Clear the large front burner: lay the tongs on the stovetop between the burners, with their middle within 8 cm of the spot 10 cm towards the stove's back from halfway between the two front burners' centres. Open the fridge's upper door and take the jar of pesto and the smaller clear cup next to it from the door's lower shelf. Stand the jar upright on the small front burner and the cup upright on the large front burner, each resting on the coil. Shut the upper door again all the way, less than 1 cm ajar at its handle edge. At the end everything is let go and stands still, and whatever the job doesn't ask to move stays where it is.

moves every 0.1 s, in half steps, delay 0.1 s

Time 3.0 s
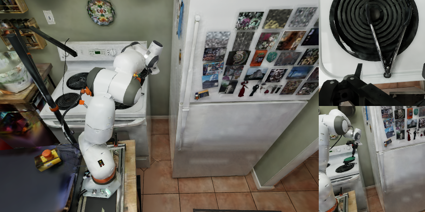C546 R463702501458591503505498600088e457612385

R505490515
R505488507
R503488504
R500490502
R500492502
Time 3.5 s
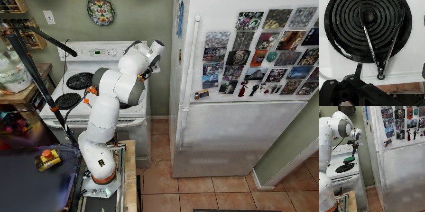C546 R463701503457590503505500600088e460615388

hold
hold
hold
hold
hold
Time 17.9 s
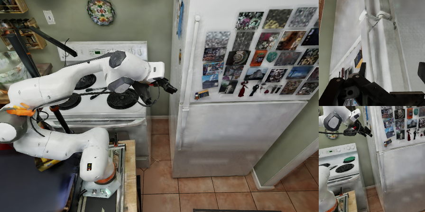C546 R519641419563567539450497586078e369624353

R510516488493506495500
R503508495
hold
R498496500
hold
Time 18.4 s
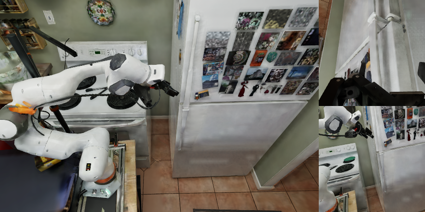C546 R520643417565567535452501588078e369625355

hold
hold
hold
R513504504504500499488
R525508506505502495488
R538514510507502493479
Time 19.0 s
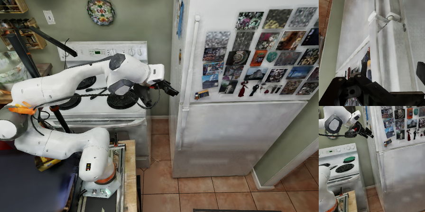C546 R520642417566566535452501588070e369625355

R545520514507502493488
R548522518507500493478
R550522522505500493488
R552520521505498493484
R553520523503498495494
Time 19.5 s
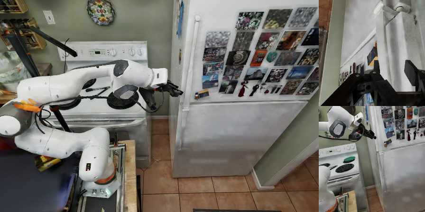C546 R529645417572560535456501590042e373621356

R552518521502496498495
R555516523
R555512525
R555508527
R543502525502496502491
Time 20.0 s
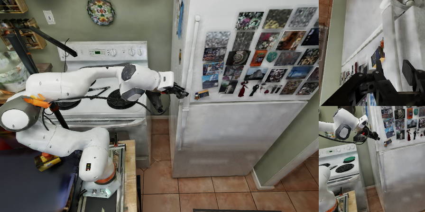C546 R536648418573559535456501590037e380615357

R530500523502496502491
R523496504502496500493
R521498480
R521496460500496500500
R522496441500494500500
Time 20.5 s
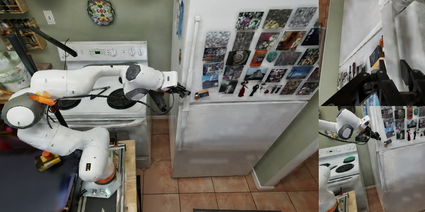C546 R538649420572559536454501589027e384612357

R526496414500494500500
R530496393502494500500
R536496368502494500500
R543496348500496500500
R551496335500494500500
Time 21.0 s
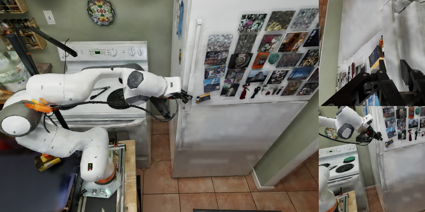C546 R540649409569559540450500586028e385611351

R555498336500492500500
R551502351500488502500
R548506370499484504500
R553504387499482504500
R560502392497480505500
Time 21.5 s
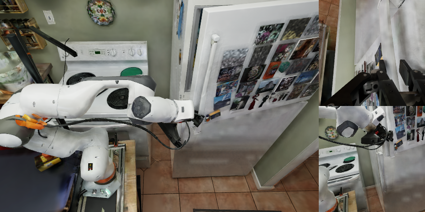C546 R549648374570558543448500585027e388610343

R568502391497480505500
R574502388497480505500
R582502386497480505500
R589502379494482503500
R596502378494482503500
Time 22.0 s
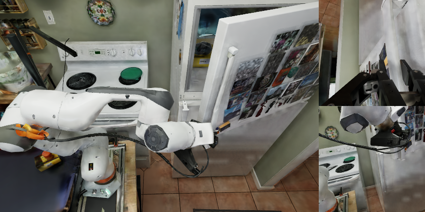C546 R559648351566558549441499581027e400605338

R601502379494482503500
R605502382494482503500
R610502385494482503500
R615502389494482503500
R619502390494482503500
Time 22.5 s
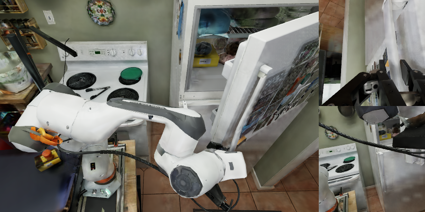C546 R573648328562558554435499576027e422601336

R618502398492484503500
R615504405492484503500
R608506420490486502500
R598508432490486504500
R580510448490486504500
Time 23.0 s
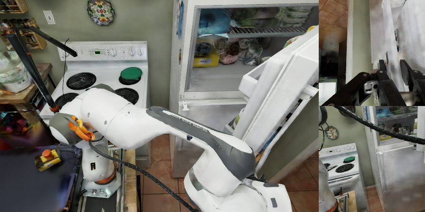C546 R588647310559557557431498572027e449602340

R568510460490488504500
R551510479492490503500
R536510496492490503500
R526508508494492503500
R519506515496492503500
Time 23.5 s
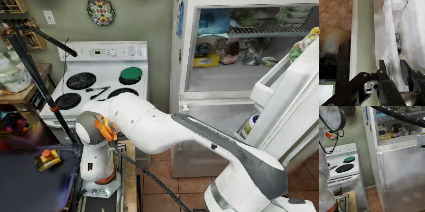C546 R594647303557560557429500571027e463607340

R517506517498492500500
R517506517498492500500
R517506517498494500500
R517506515
R515506516
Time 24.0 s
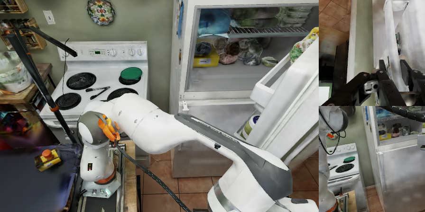C546 R595647303555561557427501569027e465608340

R515506516
R515506516
R515506516
R515506516
R515506516
R515506516
R515506516
R501502504500500502505
R486498490499500504505
R467494471495500507510
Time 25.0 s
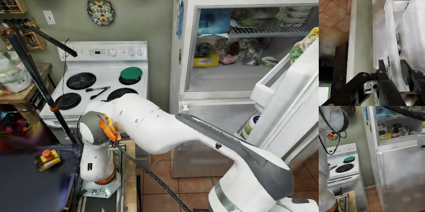C546 R595647303554561557427501568033e465608340

R447488454492500510506
R438488448488506514507
R437488450485510517500
R437484464482520523500
R437480476478530528500
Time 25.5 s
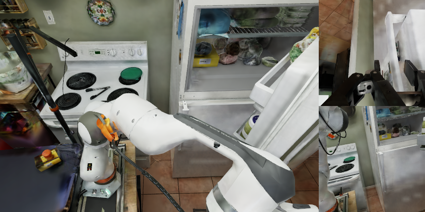C546 R589647296551569551429501570041e463607340

R435470487475540533505
R431462498473546533505
R427458511479548532507
R425454521482548527500
R425450533488548524506
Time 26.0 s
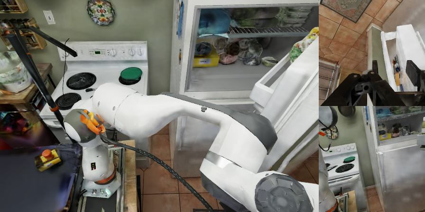C546 R580641295541588524449500586050e452603341

R426448543490550524500
R427442557491550520507
R425440570493552519500
R423436584497552517507
R425434592498554513500
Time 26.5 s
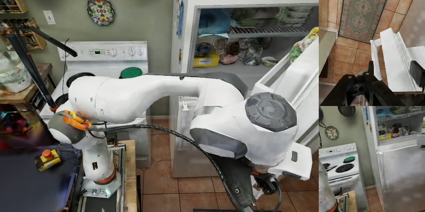C546 R571630307532594507478500597058e441600341

R430436599499556504509
R437438604498556498505
R444452609498554490509
R450466610497554484500
R460484606494552475508
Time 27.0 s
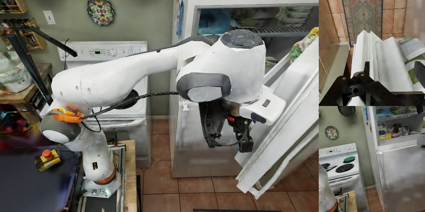C546 R564618330532595497511499599072e431599343

R473494602490550465505
R486510594486546456508
R495520588481544449505
R502528573476538441508
R509532563471534438505
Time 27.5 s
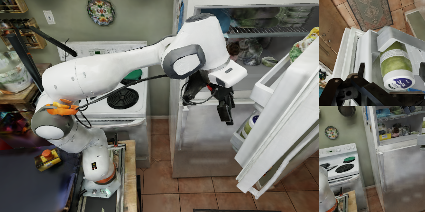C546 R566617352550584478540501592083e421599346

R512532547468526434506
R514528536464520433500
R514520522464512435500
R511514514465506439500
R501506508471502450500
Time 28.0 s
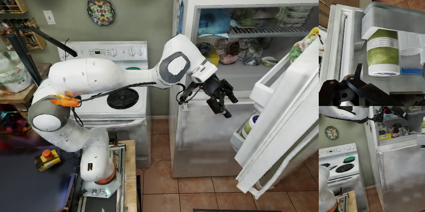C546 R574623361571553454554501584088e415600352

R494498503477500459500
R484492503483498472500
R480488501489496482500
R476488502492494489500
R476488502492494491500
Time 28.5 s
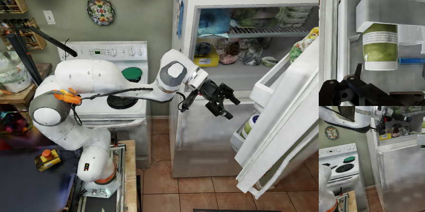C546 R576624361577539449556500583088e413600356

R476490502492494491500
R478492502493494493500
R478496502495496495500
R482498501
R490498500
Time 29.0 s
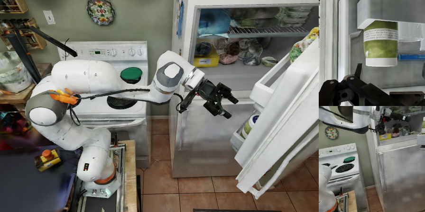C546 R573623361579535450554500584088e411601357

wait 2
R506502501
R507500503
R507500503
R507500503
R507500503
R507500503
R507500503
R507500503
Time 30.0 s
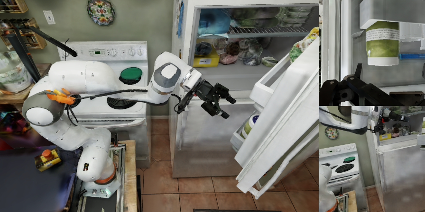C546 R572623361579535450553500584088e409601357

R506498501
R504498501
hold
hold
hold
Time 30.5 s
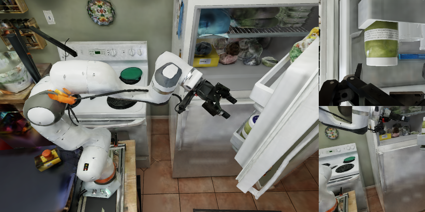C546 R573623361579535450553500585088e410601357

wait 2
R514502487
R528504477
R548504461
R564506450
R572508447
R574508449
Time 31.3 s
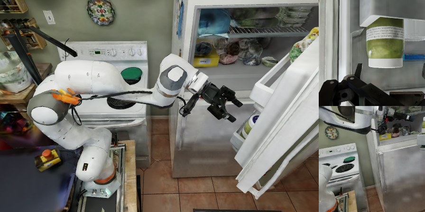C546 R580624355579535449554501584088e415600357

R570506457
R565502464
R560500469
R556498472
R548508475
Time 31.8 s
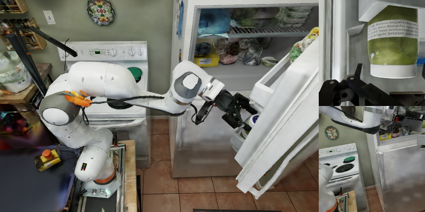C546 R591625347579535449554501584088e425599356

R545516478
R532528484
R521534490
R510536496
R504536499
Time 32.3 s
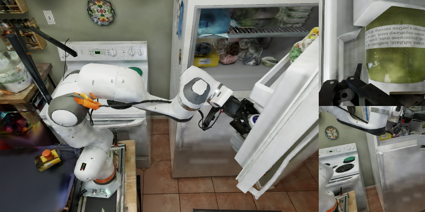C546 R597630344579535449554501584088e431599355

R498526500
R494516499
R492508499
R492504499
R490504500
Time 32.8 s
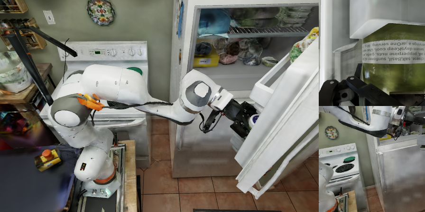C546 R597633345579535449554500584088e433599355

R490504500
R490502500500498498462
R489500498500500498462
R489498498500500500465
R491498497500500500469
R493498497500500500469
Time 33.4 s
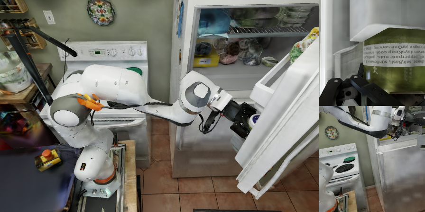C546 R597634345579535450553500585082e433599355

R493498497500500500469
R496498499
R497498496
R497498496
R499498496
R499498496
R499498496
R499498496
R499498496
R500484498
R500468502498502498490
R497454505493502493490
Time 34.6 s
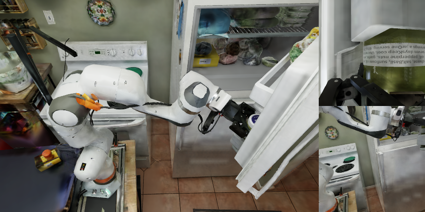C546 R596634345580535451553500585082e432599355

R493438509486502488490
R488430514479502481490
R485424517474502476490
R481428521473502472490
R479432522473502470490
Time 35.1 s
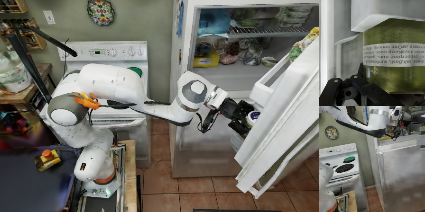C546 R595629347582524448552504585082e430599356

R482442515480502477490
R488450510485502484490
R493454505490502490490
R496454501490504490490
R498454498492504491490
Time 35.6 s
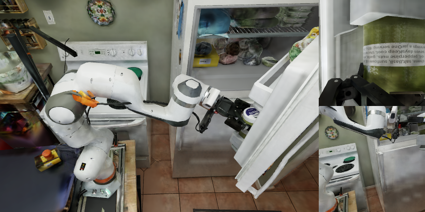C546 R593628349584517448552505585082e427599357

R498454498492504491490
R498458498493504493490
R500466498495502495490
R502480498
R504494499
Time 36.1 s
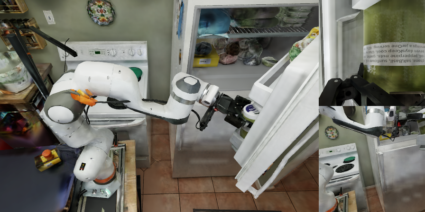C546 R592622349583511446554506584082e426599358

R506502501
R506506501
R506506501
R506506501
R506506501
R506506501
R506506501
R506506501
R504504501
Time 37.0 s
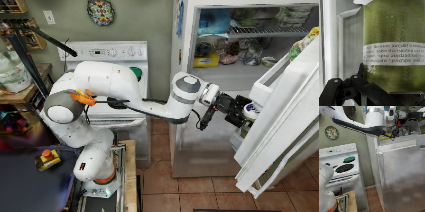C546 R592622348583511446554506584082e426599358

R503502504
R503500504
R501498504
R501498504
R501498504
R501498504
R501498504
R501498504
R501498504
R501500504
R501500504
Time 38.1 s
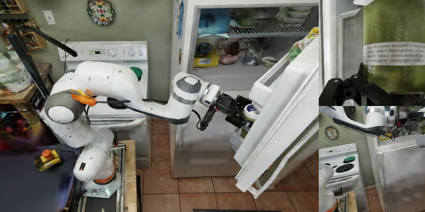C546 R593622348583511446554507584082e427599358

R495496509495500493490
R490492514487500486490
R485490519480500479490
R476494516479502475490
R472498515479502473490
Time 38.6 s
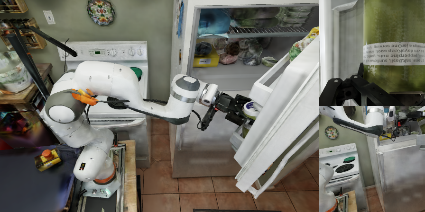C546 R593620351584502446553510584082e427599358

R468498514479502473490
R466494512477502474490
R462490513477502472490
R456480516479502471490
R453470520479502471490
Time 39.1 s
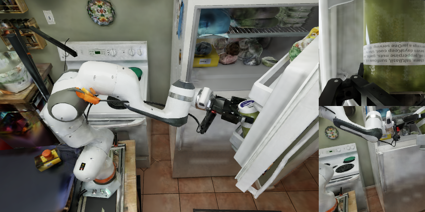C546 R590620355583484447555515582082e426599360

R449456523484502476490
R446446526489500482490
R440440529496500489490
R432438532501500496490
R426452539512502508490
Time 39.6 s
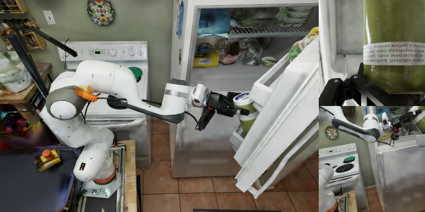C546 R585612360582475448556514582082e421600361

R423466546519502517490
R423476550527500526490
R426484551530500531490
R431494547534498535490
R435500544537498538490
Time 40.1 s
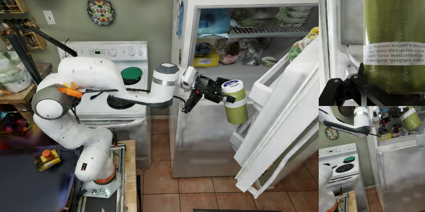C546 R574608369583495445555509583082e411601361

R440508541539498538490
R446510540537498538490
R453512531530498531490
R459512521523500526490
R459512519513492518490
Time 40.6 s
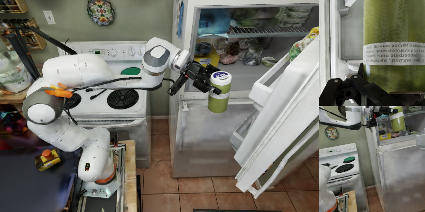C546 R564608380582529451551500586082e404603357

R455512520506484513490
R435512534503470508490
R417514547501456504490
R392520569500444502490
R375524585500436502490
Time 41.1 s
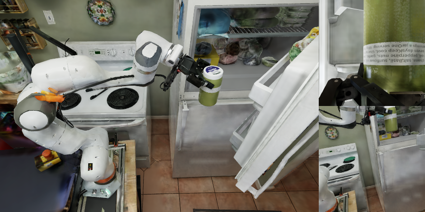C546 R555607390589533469533501594082e397605349

R363530601500432502490
R361536611502432502490
R366540619503434504490
R373544624503434504490
R380546628501436504490
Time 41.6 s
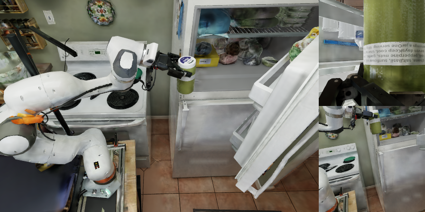C546 R531609414594533509490501599082e386612333

R385548632501438504490
R389548633501440504490
R391548635503442506490
R391550635503444506490
R394552636501446506490
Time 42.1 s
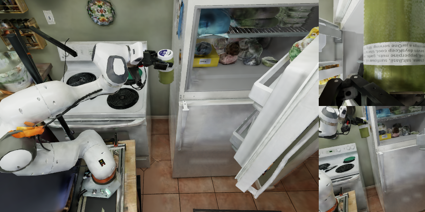C546 R510615441583533544452502588082e389614323

R394554640501446506490
R393556644501448506490
R391560645501448506490
R391562645499448506490
R389564643499450508490
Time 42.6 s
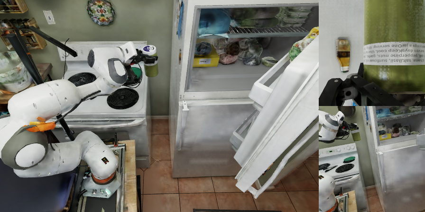C546 R488623467564532570425503567082e398610323

R387562641499450508490
R384560640501450508490
R382556640501450508490
R380558637501452508490
R377560635501452508490
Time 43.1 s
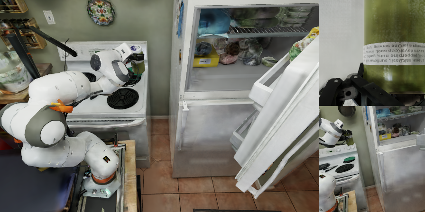C546 R465634491538534586408503539082e408603335

R372562628501452508490
R371562624501452508490
R370562614501452508490
R367562608503452508490
R361564599503450508490
